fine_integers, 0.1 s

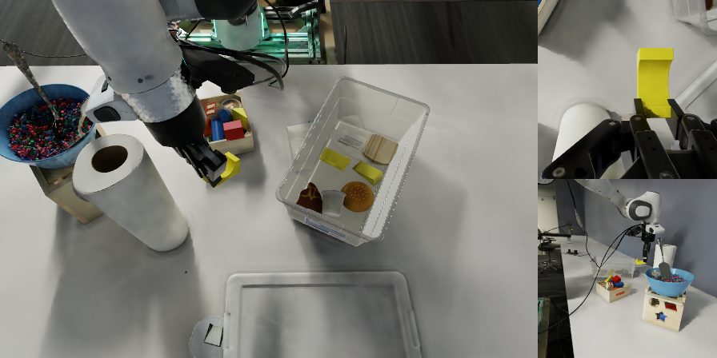R 644 1 181, 9 16 -98, 66 73 18, 26. Camera 918 110 670, -48 -2 -88, -1 100 -1
64409,148,18055,11085,28977,2912,2623

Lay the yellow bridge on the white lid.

68832,1986,17618,13499,28066,3205,36
